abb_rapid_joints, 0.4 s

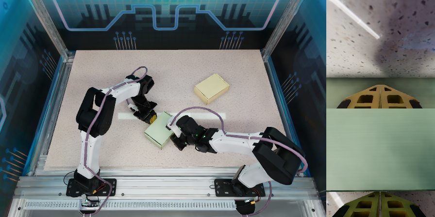R joints 51 83 33 -1 1 0, 216 -38 38, 39 49 -78, 78 -63 0, 0. L joints -28 123 88 -61 27 -77, 294 62 26, -30 -35 -89, 77 -64 0, 0. Camera -167 7 946, 50 0 -86, 0 -100 0
T_ROB_R: MoveAbsJ [50.9,83.4,33.1,-0.9,0.6,0.3], vmax, fine, tool0;
T_ROB_R: g_MoveTo 0.0;
T_ROB_L: MoveAbsJ [-27.9,122.7,88.1,-61.4,27.0,-76.5], vmax, fine, tool0;
T_ROB_L: g_MoveTo 0.0;

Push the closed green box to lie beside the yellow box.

T_ROB_R: MoveAbsJ [64.7,81.5,44.3,-25.6,18.0,30.6], vmax, fine, tool0;
T_ROB_R: g_MoveTo 49.0;
T_ROB_L: MoveAbsJ [-20.9,122.5,95.6,-73.4,25.2,-68.3], vmax, fine, tool0;
